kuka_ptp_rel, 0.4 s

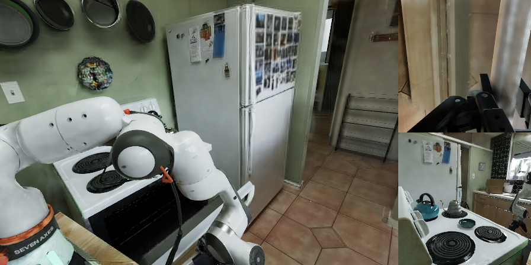R joints -51 76 1 -88 47 120 -78, 382 -256 -225, 21 74 -64, 15 63 77, 24. Camera -77 -600 545, 78 51 -37, 52 -85 -8

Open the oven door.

PTP_REL {A1 -0.17, A2 0.01, A3 0.20, A4 -0.06, A5 -0.06, A6 0.25, A7 -0.19}
GRIP(0.4)
